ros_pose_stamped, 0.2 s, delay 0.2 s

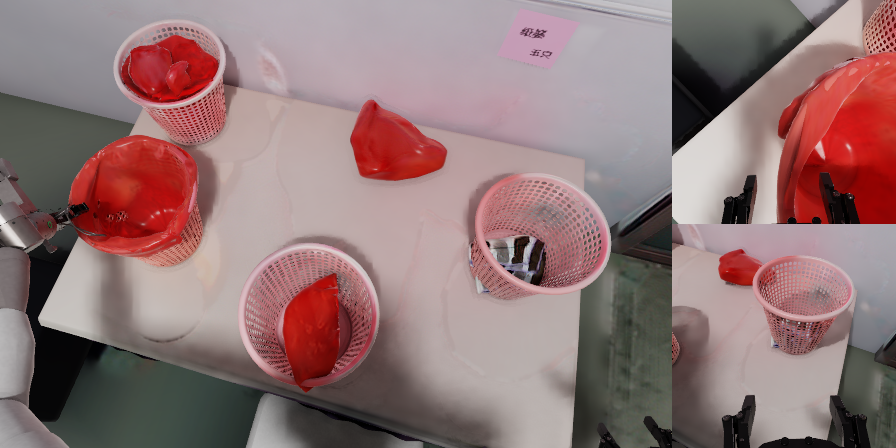R 266 -442 429, 77 30 -56, 37 -93 2, 70. L 428 699 272, 46 25 -85, 72 -67 19, 59. Camera 153 9 1256, 38 10 -92, 25 -97 0
right_pose: {position: {x: 0.2663, y: -0.4423, z: 0.4293}, orientation: {x: -0.866, y: -0.172, z: -0.462, w: 0.081}}
right_gripper: {position: 0.0702}
left_pose: {position: {x: 0.4276, y: 0.6993, z: 0.2721}, orientation: {x: -0.872, y: -0.408, z: -0.269, w: 0.017}}
left_gripper: {position: 0.0585}

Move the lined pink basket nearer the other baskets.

left_pose: {position: {x: 0.4290, y: 0.6990, z: 0.2610}, orientation: {x: -0.873, y: -0.407, z: -0.268, w: 0.016}}
left_gripper: {position: 0.0598}
